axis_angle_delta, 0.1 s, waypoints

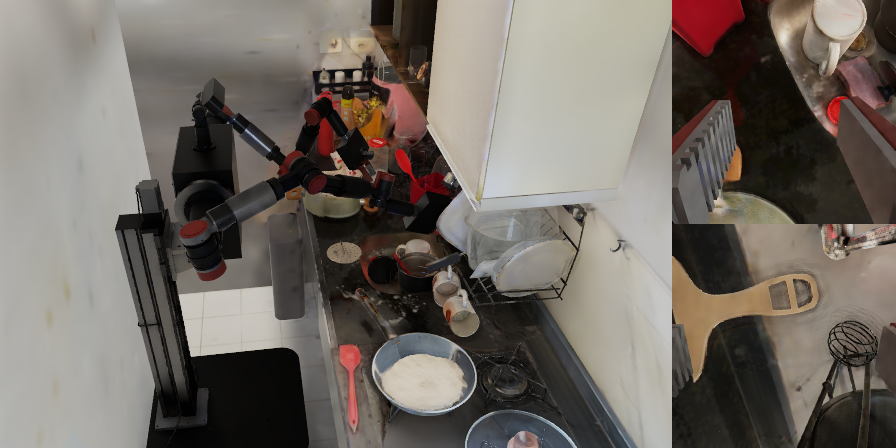R 744 -97 199, 91 16 -39, 42 -26 87, 70. L 529 207 204, 51 -23 -83, -42 -91 -1, 40. Camera 154 -1553 1226, 12 82 -56, 99 -14 0

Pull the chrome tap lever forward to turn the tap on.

right position: 1.4 0.1 2.3; rotation: 0.18 -0.78 0.59 13.8
left position: 0.0 0.0 0.0; rotation: 0.14 0.74 0.65 0.9; gripper: 4.0
